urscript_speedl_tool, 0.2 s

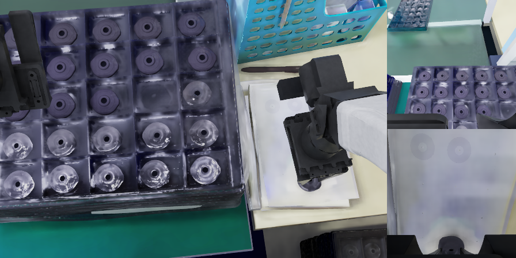R 197 795 151, -1 100 4, 98 0 18, 27. L -217 514 218, -9 64 76, 99 3 10, 72. Camera 848, 0 96 29, 100 0 0

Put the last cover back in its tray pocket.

speedl(in_tool([0.002, 0.001, 0.000, 0.02, 0.01, 0.04]), a=5) # right
rq_move(255) # right
speedl(in_tool([0.000, 0.000, 0.000, 0.00, 0.00, 0.00]), a=5) # left
rq_move(5) # left
